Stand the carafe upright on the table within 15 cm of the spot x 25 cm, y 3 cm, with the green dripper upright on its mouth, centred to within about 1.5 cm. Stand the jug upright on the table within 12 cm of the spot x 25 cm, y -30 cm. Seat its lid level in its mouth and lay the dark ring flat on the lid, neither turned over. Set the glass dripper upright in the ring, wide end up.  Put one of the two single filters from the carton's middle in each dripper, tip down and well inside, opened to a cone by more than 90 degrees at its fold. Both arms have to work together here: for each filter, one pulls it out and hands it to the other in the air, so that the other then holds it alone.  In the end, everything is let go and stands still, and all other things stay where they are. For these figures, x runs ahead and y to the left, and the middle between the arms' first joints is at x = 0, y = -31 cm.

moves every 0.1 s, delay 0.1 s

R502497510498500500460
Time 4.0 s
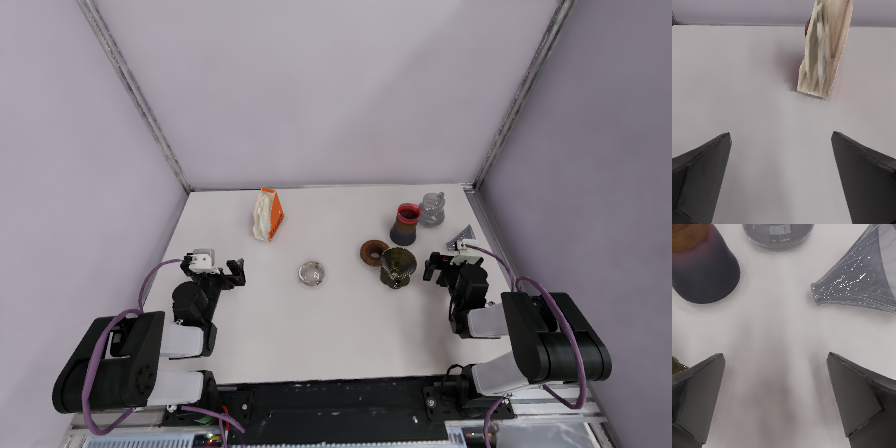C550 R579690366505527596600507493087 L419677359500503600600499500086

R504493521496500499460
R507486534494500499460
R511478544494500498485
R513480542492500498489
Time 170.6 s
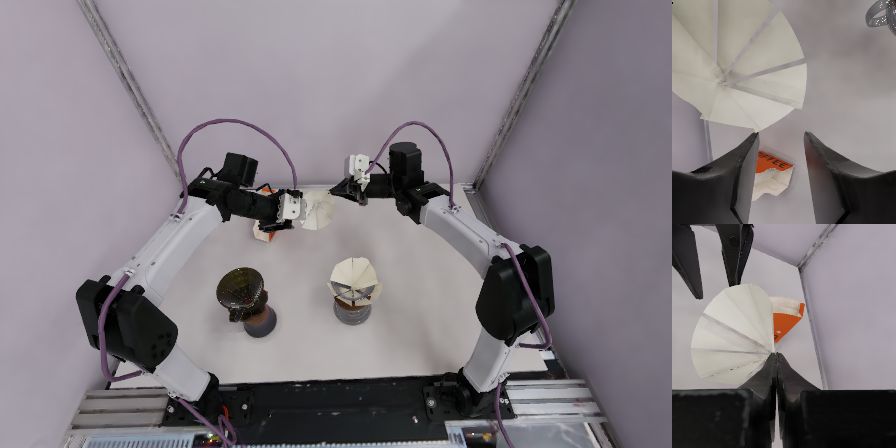C550 R492628377403516516506449586000 L472645367572563530493549413039

L502499503
L502499503
L502499502
L502499502
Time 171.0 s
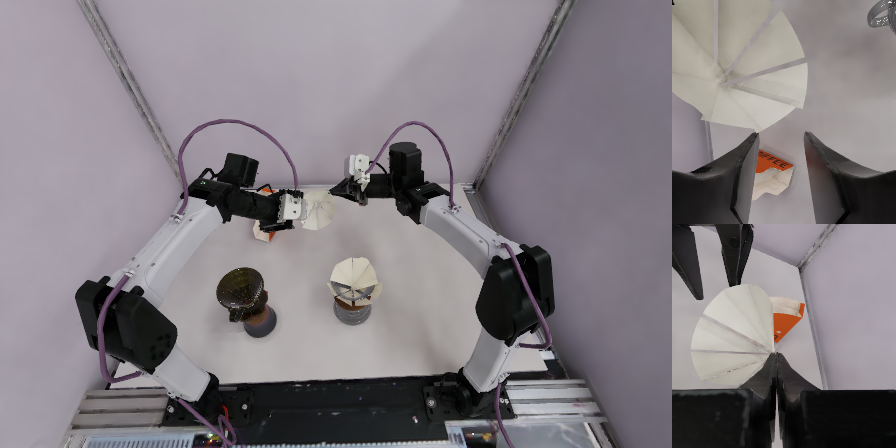C550 R492628377403516516506449586000 L472645367571563531494550413039

hold
hold
hold
hold
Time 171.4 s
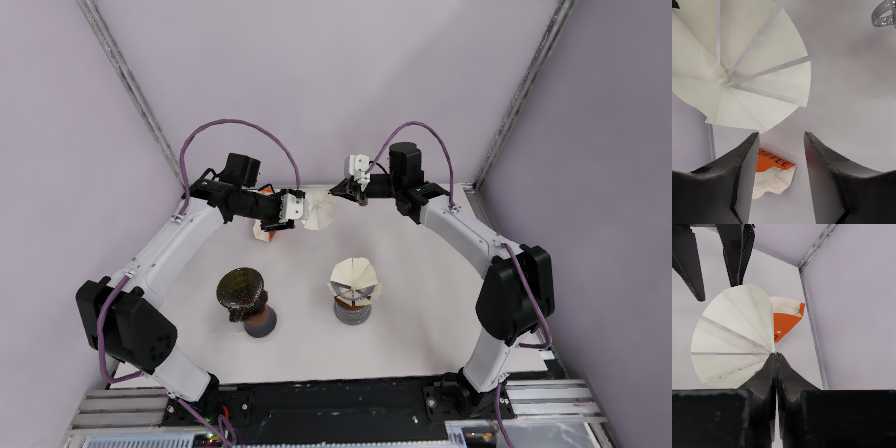C550 R492628377403516516506450586000 L472645368571563532494550414039

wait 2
L491503501
L482505503
L471496499
L464485495500500499500
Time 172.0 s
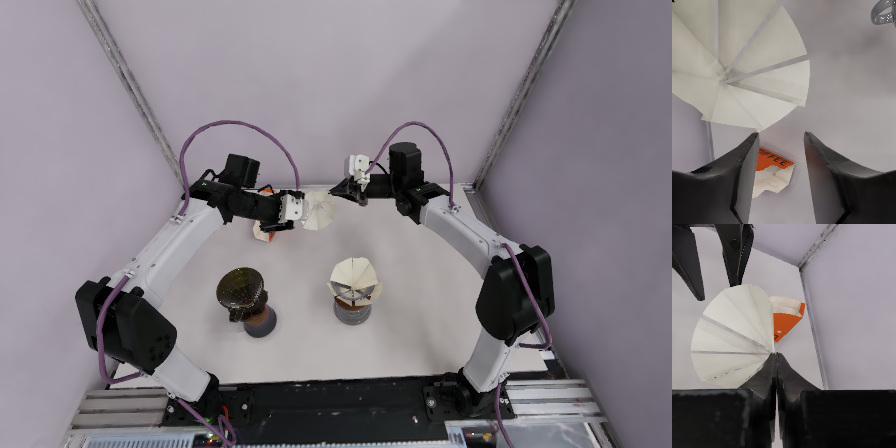C550 R492628377403516516506450586000 L471646368570564533495550414039

L467479489
R494499492495502501500 L466476491498496495500
R487498484490504503500 L465477497497491492500
R487497483490504503500 L472484499496492493500
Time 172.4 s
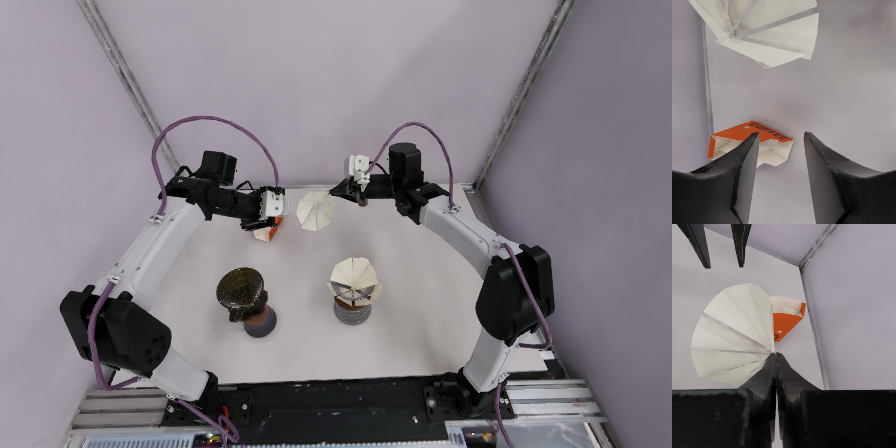C550 R491630376403516516506451587000 L459642368568564537500550413039

R483488477487508505500 L472491504494488491500
R483477474485512506500 L474495507493485489500
R479472468481514507500 L469497510492481486500
R475470465479515508500 L464498513493478485500
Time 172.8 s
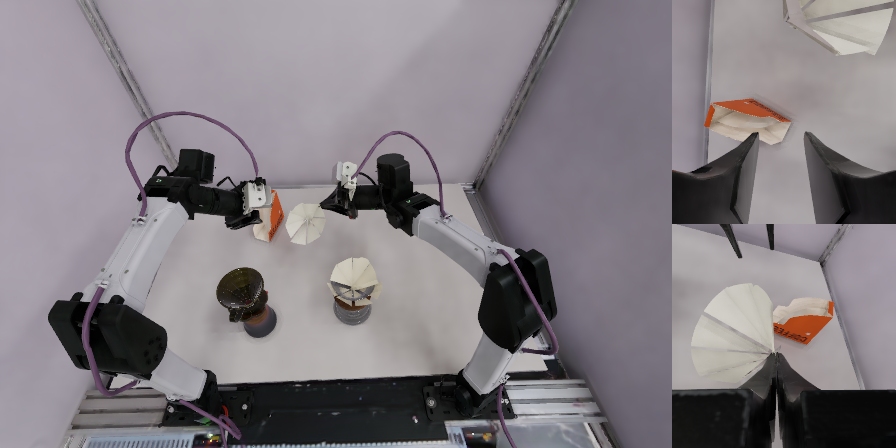C550 R485632368403518516510466593000 L449640369565562544516546413039

R476472467477517509500 L464500512493478484500
R479477470475518508500 L465500513493478484500
R489482483482516506500 L477497509496485487500
R490482486483515506500 L476496509497485487500
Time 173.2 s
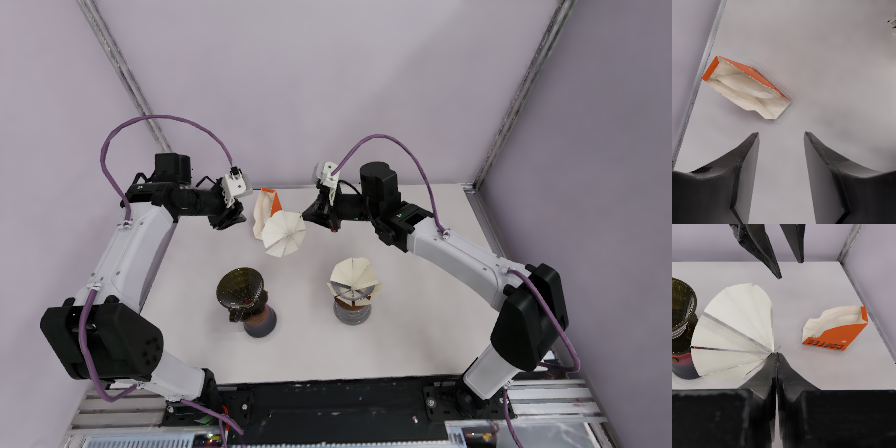C550 R475627356404517521519486597000 L437642372559558556541538417039

R491482485482515506500 L474497508497484486500
R485482477478516506500 L466498508496480484500
R480479469477516508500 L461498508496478483500
R479477466476517508500 L461497507497478482500
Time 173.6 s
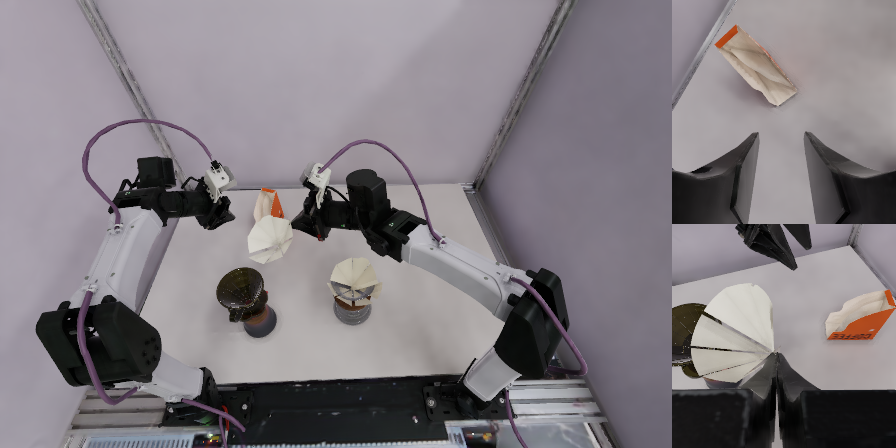C550 R469628349406520527529504596000 L427643374553555564560529425039

R481475470476518509500 L462496506498479482500
R491474484483516508500 L475495505500486486500
R493475488485516509500 L478494504501488487500
R494478491487515509500 L481494503501490488500
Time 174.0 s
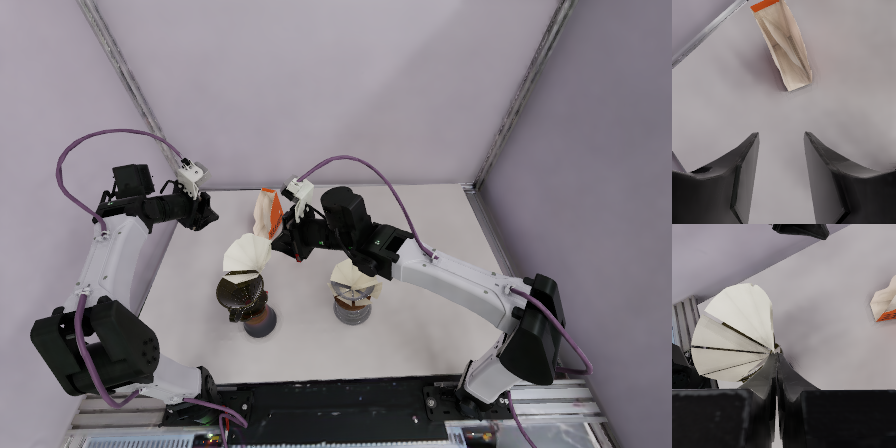C550 R462628337408525531537525589000 L416644375545551573578518440039

R492481487487514508500 L479495502501489488500
R492481486490510508500 L481495502501491490500
R494482489492509507500 L485495501501493491500
R498484495494508506500 L487495501502494492500
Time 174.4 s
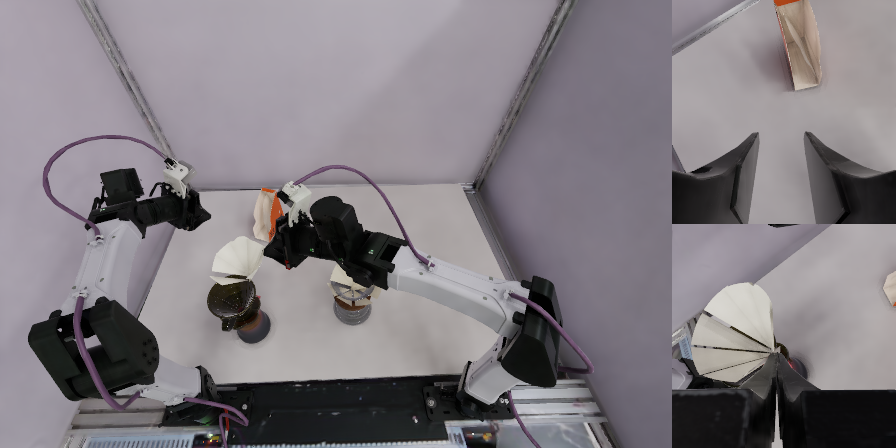C550 R458629333411527536544537582000 L410644375540548578586511450039

R499485498495508505500 L487495500502495493500
R499486497496507505500 L487496500502495493500
R498487496496506505500 L488495501502496494500
R498488495496505505500 L489496500502496494500
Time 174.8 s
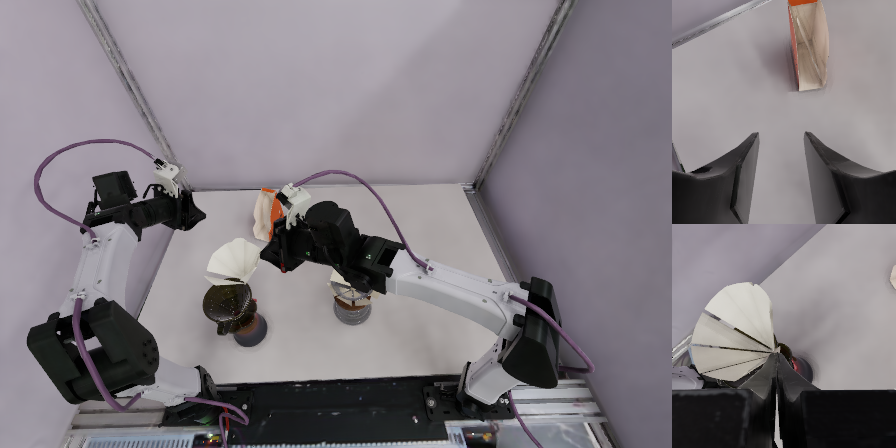C550 R457629332412527540548542577000 L407643374537546581590506456039

R498489496496504504500 L489496500501496494500
R499490497497504504500 L491496500501497495500
R499490499498504503500 L493496500502499496500
R500490499499503503500 L496496501502500497500
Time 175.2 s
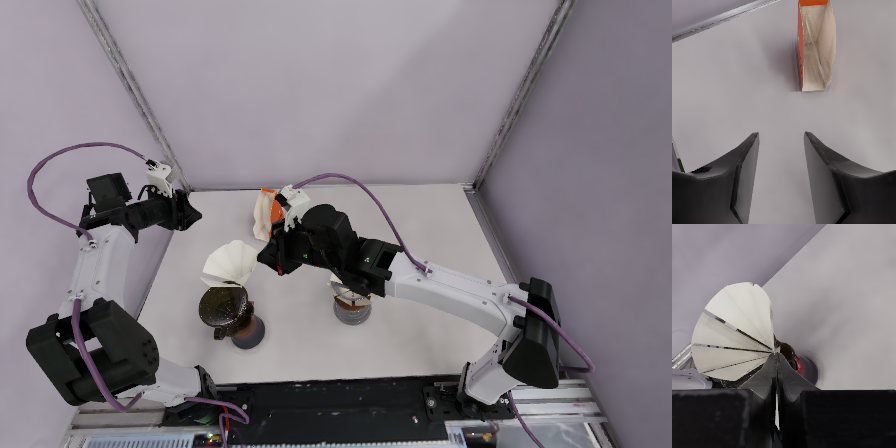C550 R456629330412527540548545575000 L404643374534545582592502460039

R501490500500503503500 L497496501502501498500
R501490501500503502500 L498496501
R501490501500503502500 L498497500
R501490500500502502500 L498497501
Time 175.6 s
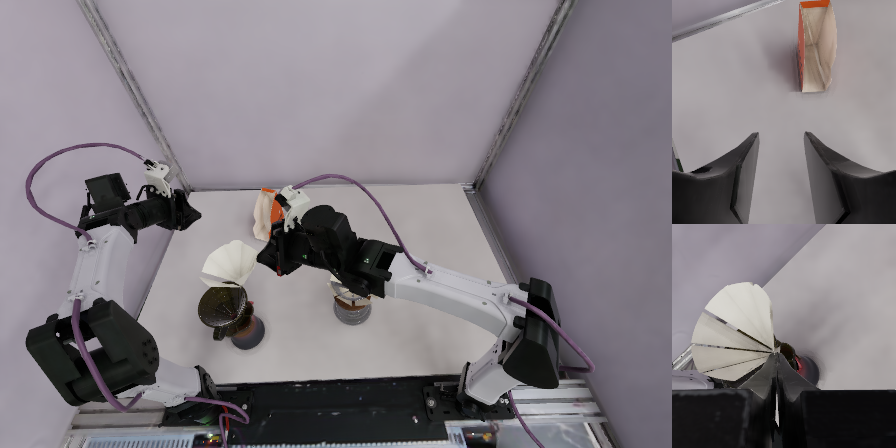C550 R456629330413527541549546574000 L404643374535544583592501461039

R501490500 L498497501
R501490500
R501490500
R500490500
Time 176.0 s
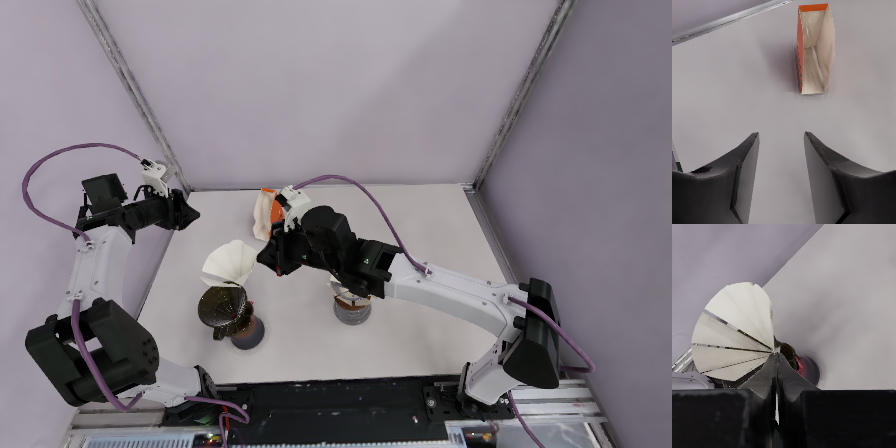C550 R456629330413527541550546573000 L403642374536542583592501460039

R500490500
R500492500
R501494500
R501497500
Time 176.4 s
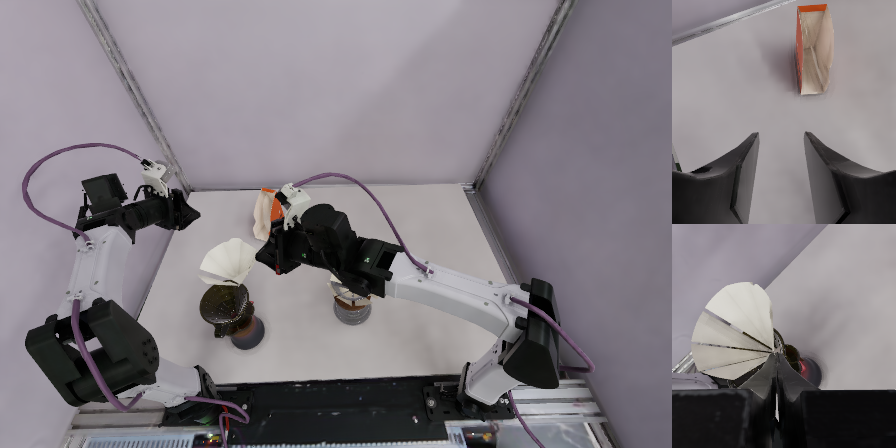C550 R456627330413526542549547573000 L403642374536542583592501460039

R501498500
R501498500
R501498500
hold
hold
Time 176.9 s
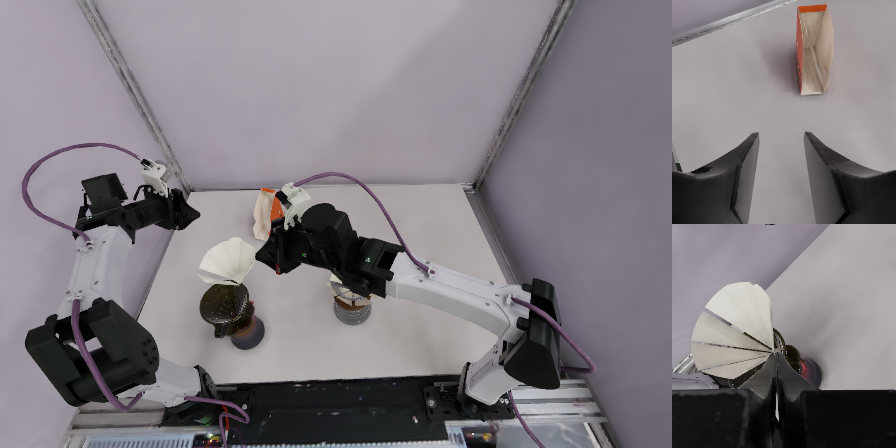C550 R456626330413526542549547573000 L403642374536542583592501460039

hold
L500502500
L500503500
R494501495501499500500 L500502500
R489501490500498500500 L500502500
R485501487 L500502500
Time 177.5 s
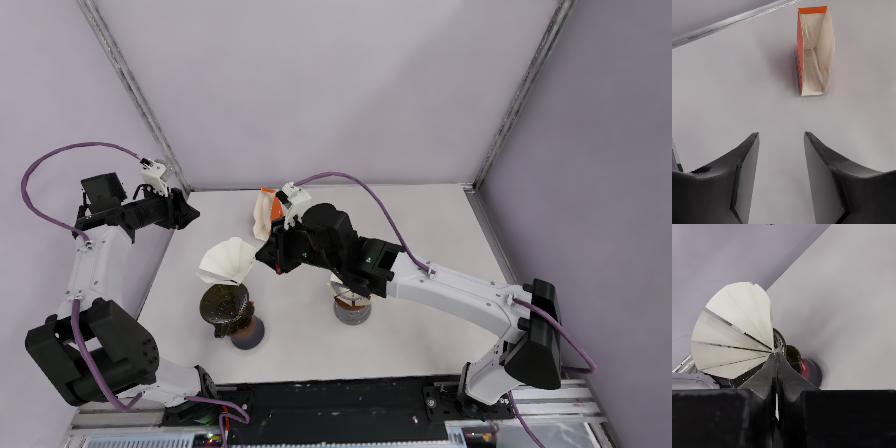C550 R456626329413526541549547574000 L403642374536542583592501460039

R487501491
R488502495500499500500
R489507499
R488508499
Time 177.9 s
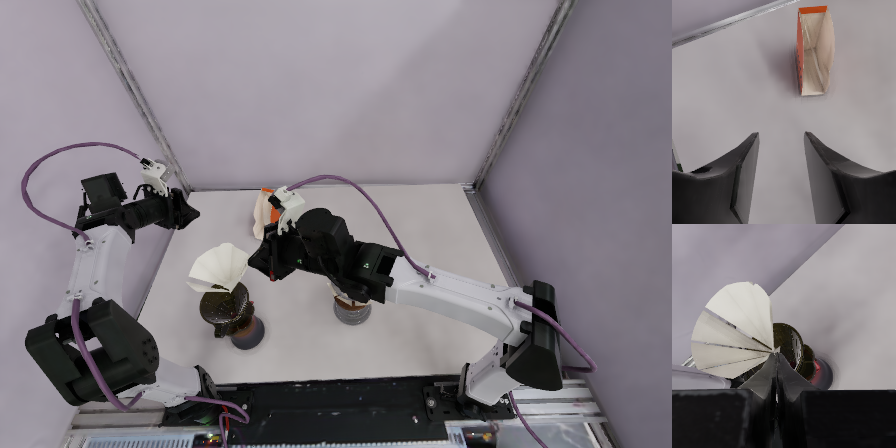C550 R454624325411524539545547576000 L403642374536542583592501460039

R486509497499499499500
R485510497
R485512498
R486511499
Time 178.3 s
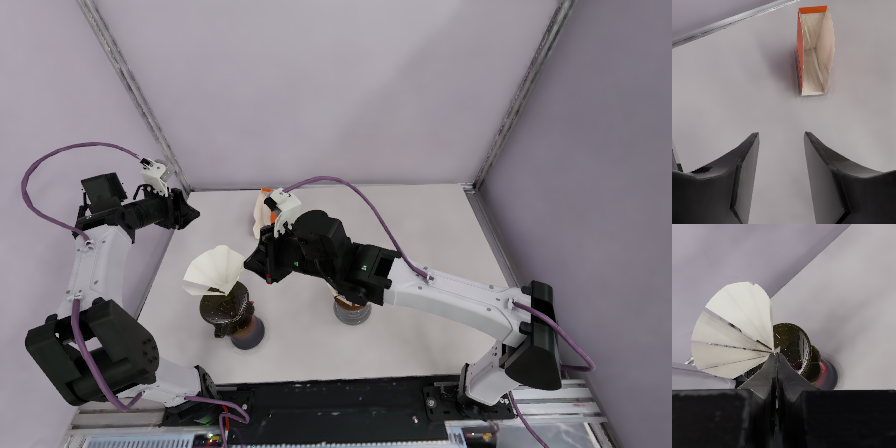C550 R452623323410524537544547577000 L403642374536542583592501460039

R489511501
R491510504
R493510505
R492510505
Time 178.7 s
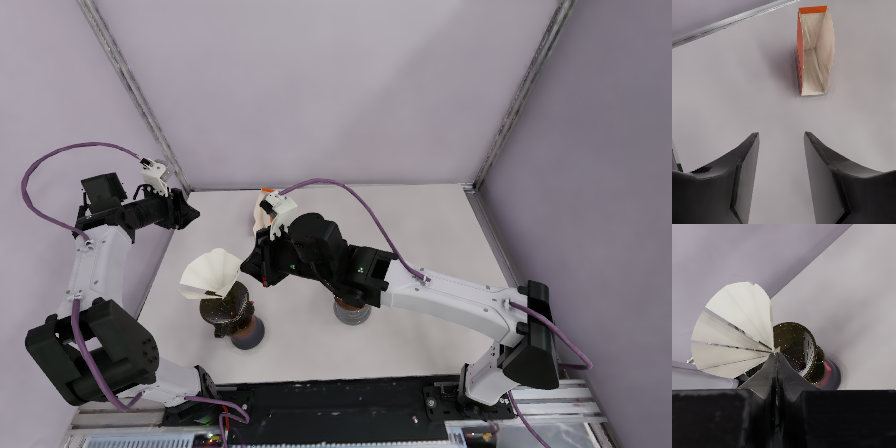C550 R451624322410524537544547577000 L403642374536542583592501460039

R492510505
R493510504
R496507502
R499502501
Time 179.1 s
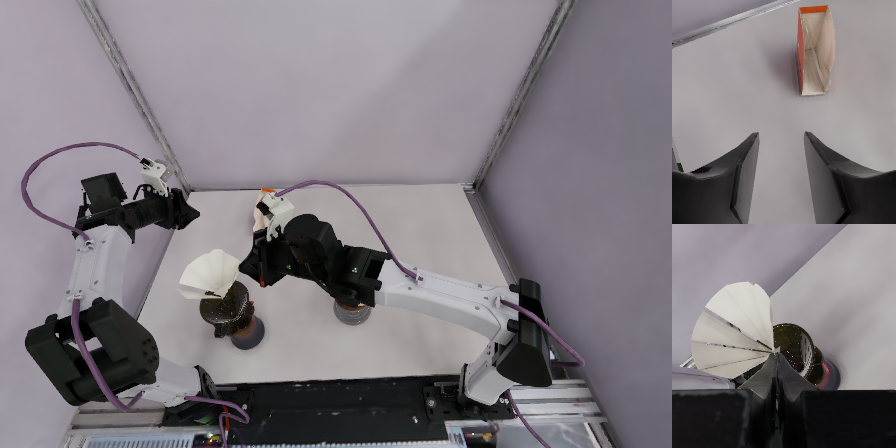C550 R449626323411525537545547576000 L403642374536542583592501460039

R500498500
R500498499
hold
hold
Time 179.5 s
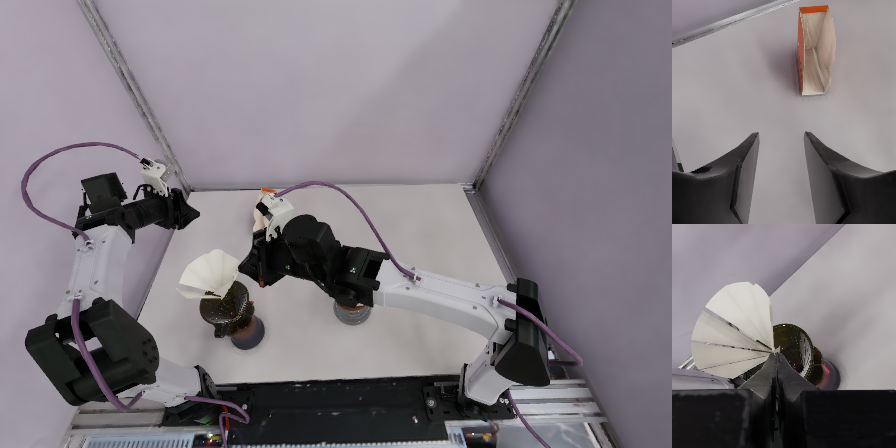C550 R449627323411525538545547576000 L403642374536542583592501460039

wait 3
R500507498
R500516497
R499526495
R500538494
R502539495
R502531497
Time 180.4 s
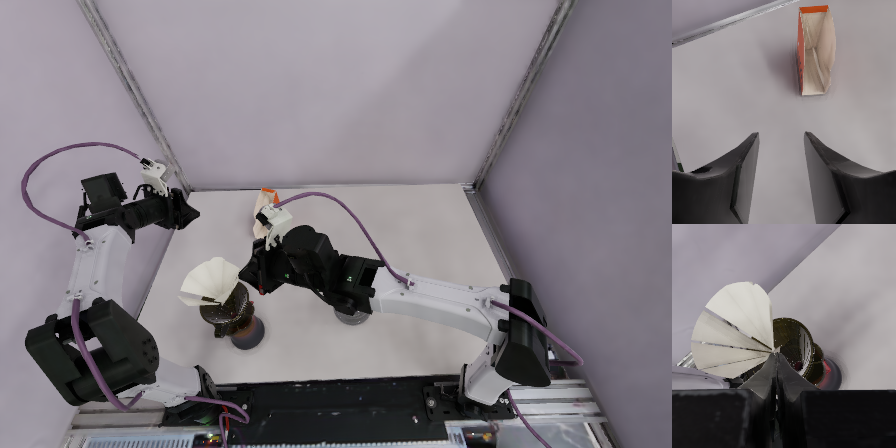C550 R448633321411525537545547576000 L403642374536542583592501460039

R502521499
R502517500
R502517500
R503520499
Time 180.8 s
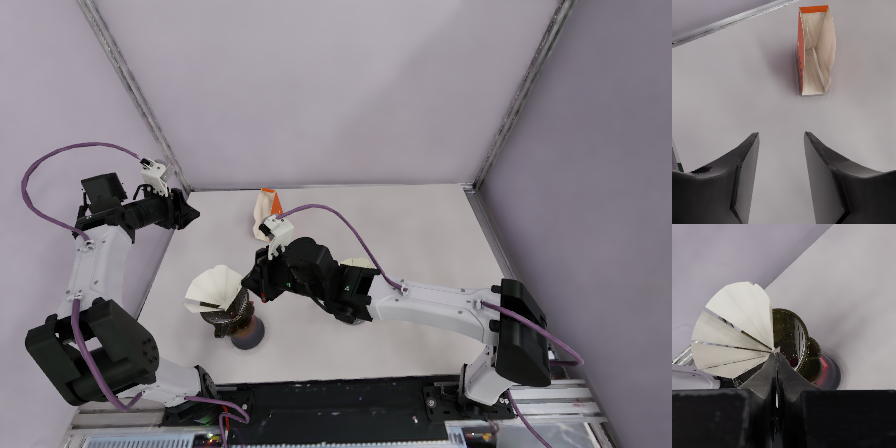C550 R448638321411524538545547576000 L403642374536542583592501460039

R503521499
R503518499
R503519499
R503521499
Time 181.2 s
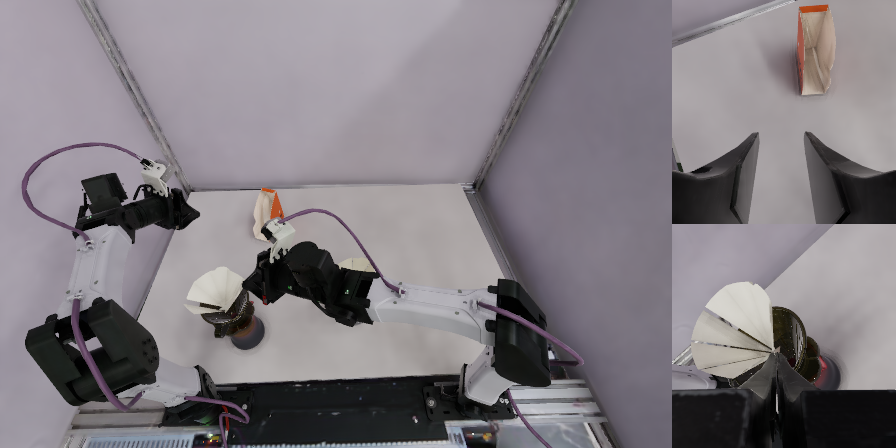C550 R448640321410523538544547576000 L403642374536542583592501460039

R503524499499500497500
R503523499499500497500
R503520499499500497500
R503519499499500496500
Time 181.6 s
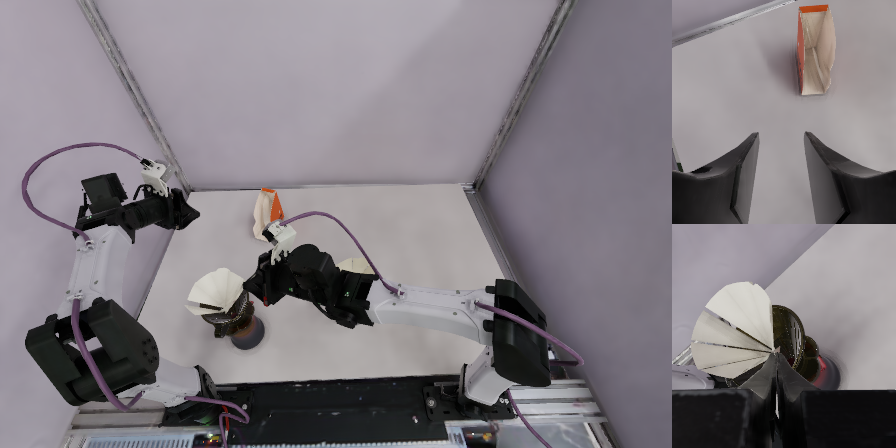C550 R448641321410522538544547577000 L403642374536542583592501460039

R503519499499500496500
R503519499499500496500
R503519499499500496500
R503517499499500496500
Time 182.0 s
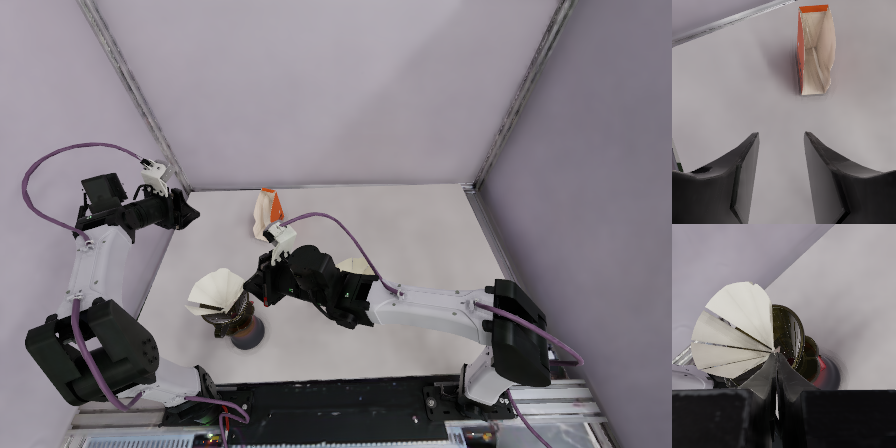C550 R448643321410522538544547576000 L403642374536542583592501460039

R502512500
R500506500
R500504500
R500502500
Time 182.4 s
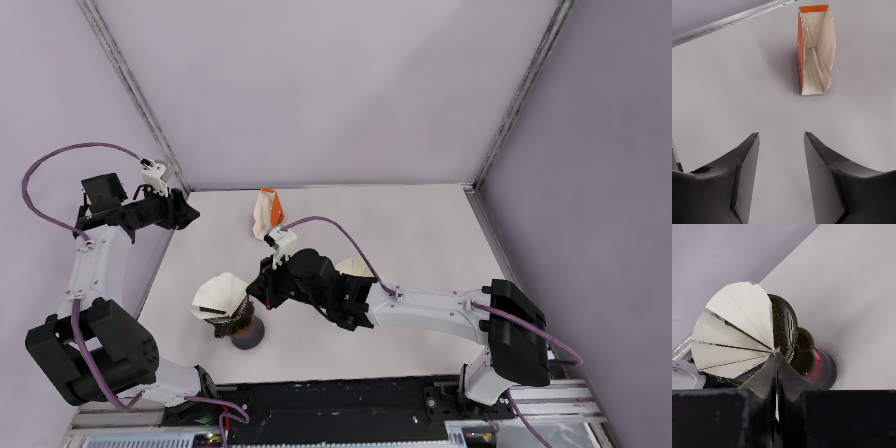C550 R449646321411525538545547576000 L403642374536542583592501460039

hold
R501500500500500500514
R501500500500500500509
R500500500500500500508
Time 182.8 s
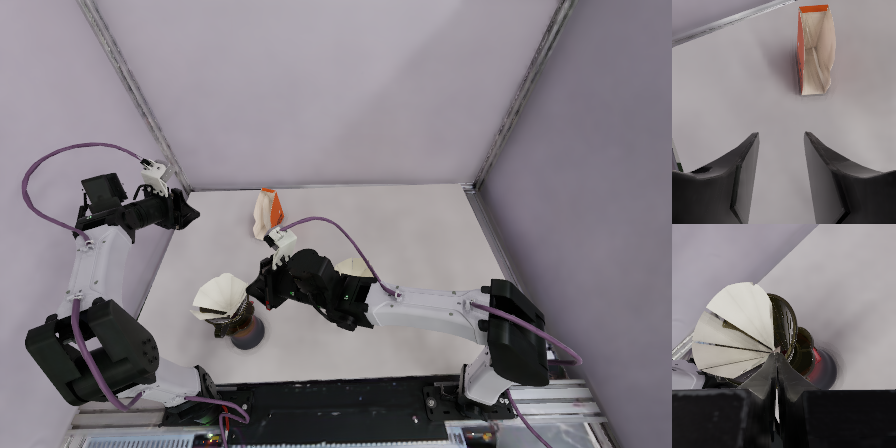C550 R449646321411525538545547576006 L403642374536542583592501460039

hold
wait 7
R505497496
R509495492
R515488488
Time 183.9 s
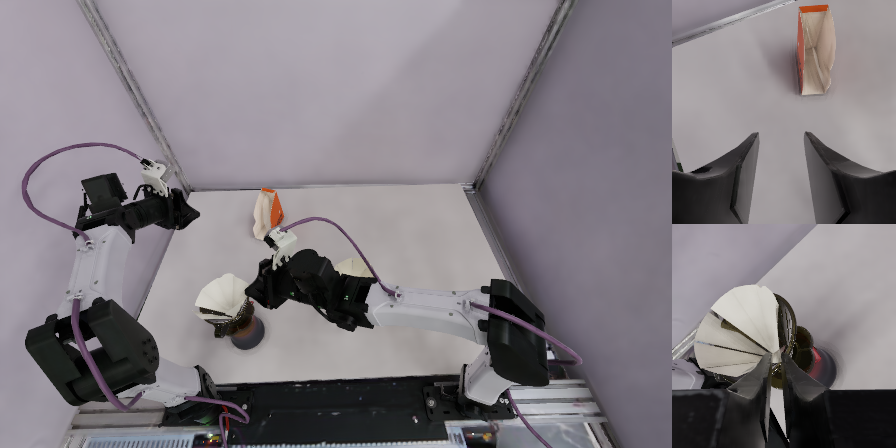C550 R449647321411526538545547576009 L403642374536542583592501460039

R519478485
R523461485
R525452485
R527454488500500501540
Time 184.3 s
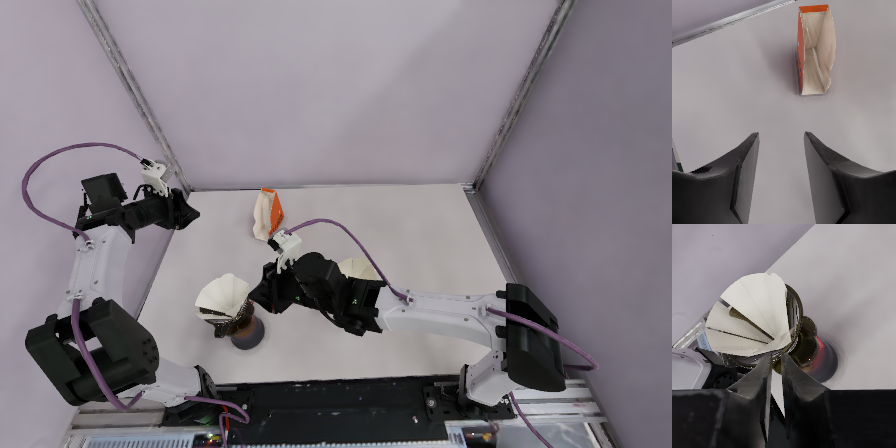C550 R453643317411526537545546576009 L403642374536542583592501460039

R528455491500500500540
R526458494500500501540
R526462496500500501514
R519473497500500501509
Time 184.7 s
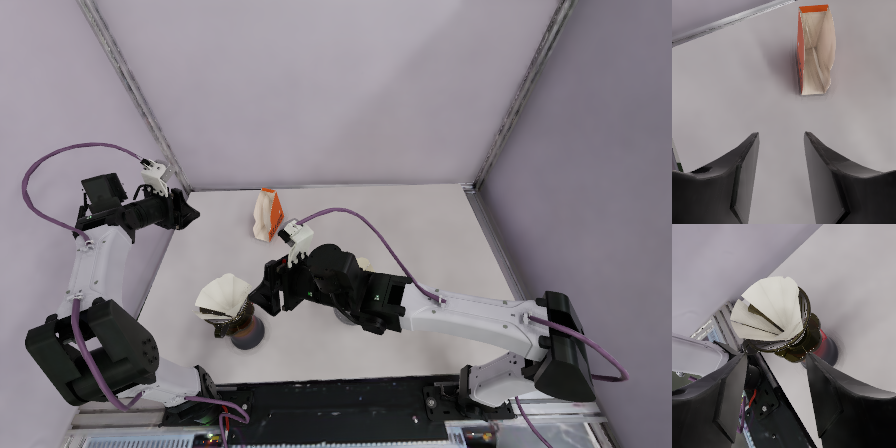C550 R459633314411526537545546576054 L403642374536542583592501460039

R513480500
R508485501
R506485501
R505483502
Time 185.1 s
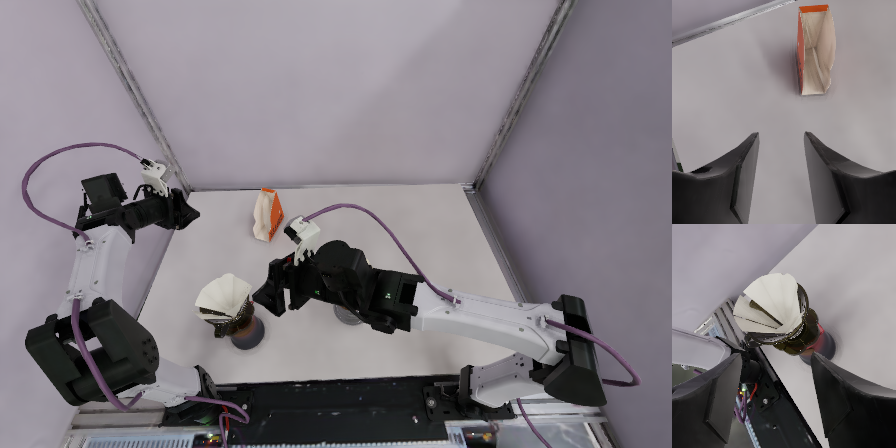C550 R462632314411527537546546576059 L403642374536542583592501460039

R505482502
R504482501501500503500
R503486500
R502492498
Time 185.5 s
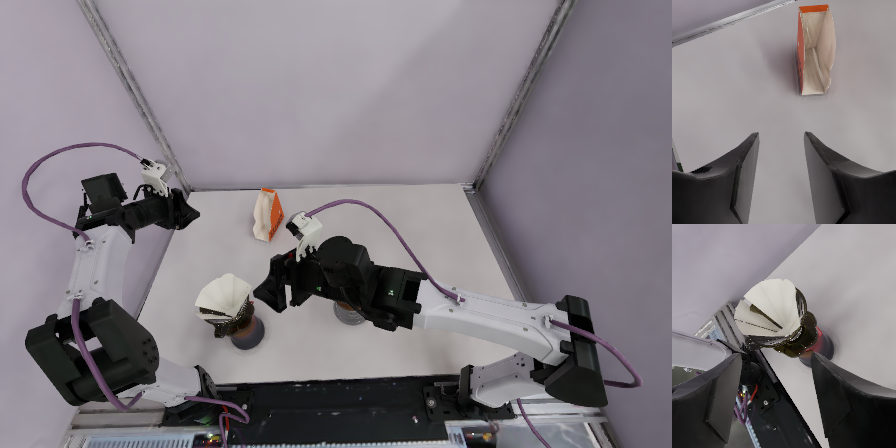C550 R463629315411526538546546576059 L403642374536542583592501460039

R501498499
R500503499
R499504500
R499503500
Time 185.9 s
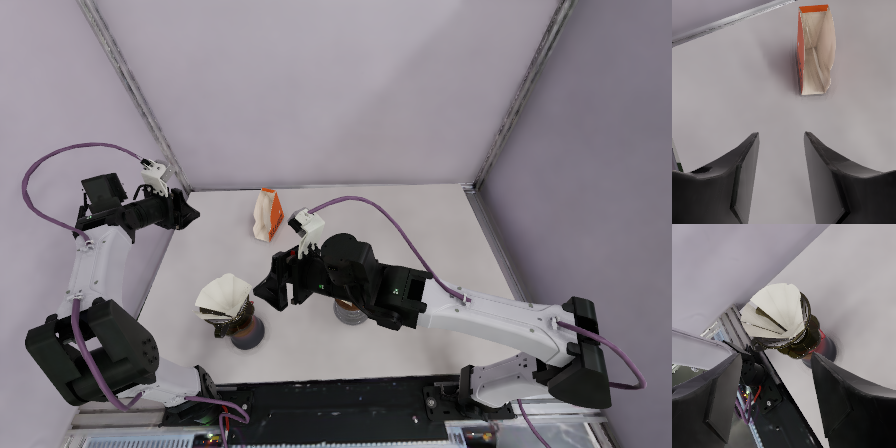C550 R463627314411525538545547576059 L403642374536542583592501460039

R499503500
R499503500
R499503500
R499503500
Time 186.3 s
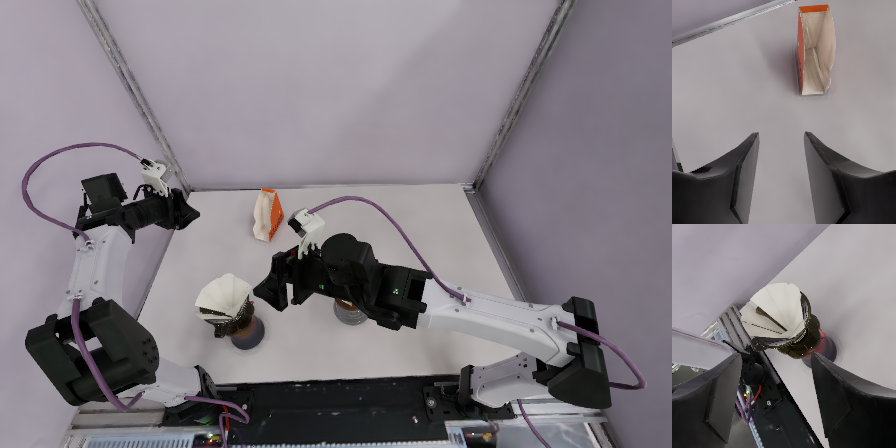C550 R463627314411525538545547576059 L403642374536542583592501460039

R499503500
R499503500
R499503500
R499502500
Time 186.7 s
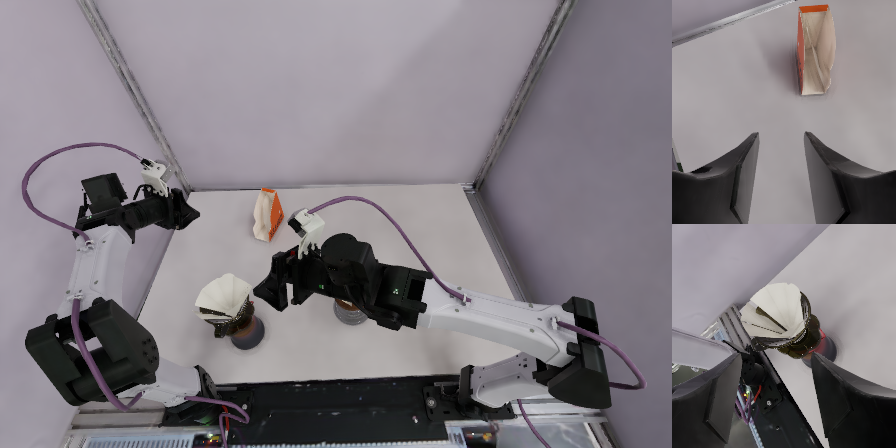C550 R463627314411525538545547576059 L403642374536542583592501460039

R499502501
R499502501
R499502500
R499502500
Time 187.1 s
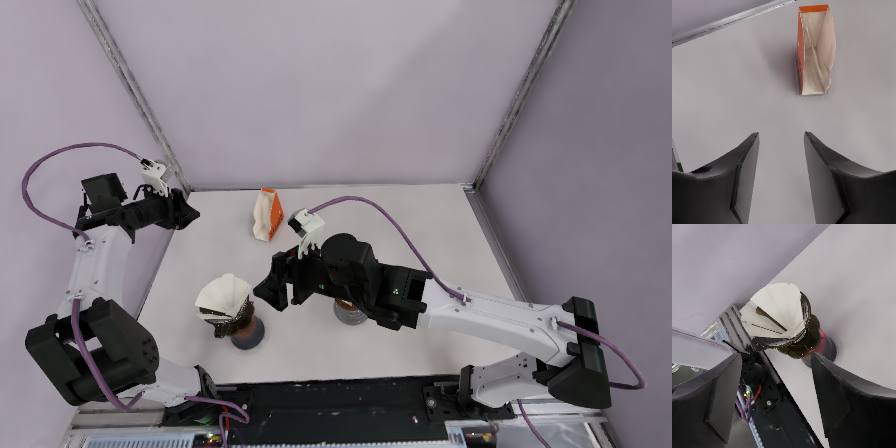C550 R463627314411525538545547576059 L403642374536542583592501460039

R499502500
R499502501
R499502501
R499502500
done
